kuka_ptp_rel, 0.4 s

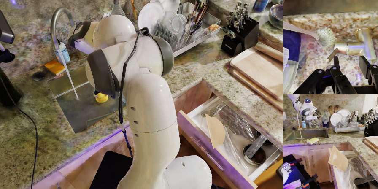R joints 37 33 7 -99 40 175 -51, 633 521 309, 45 53 -72, -77 63 -2, 40. Camera -158 12 1023, 58 19 -79, 31 -95 0

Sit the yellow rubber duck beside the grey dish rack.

PTP_REL {A1 7.24, A2 -1.93, A3 -8.79, A4 -1.81, A5 -12.81, A6 -12.92, A7 7.05}
GRIP(49.9)
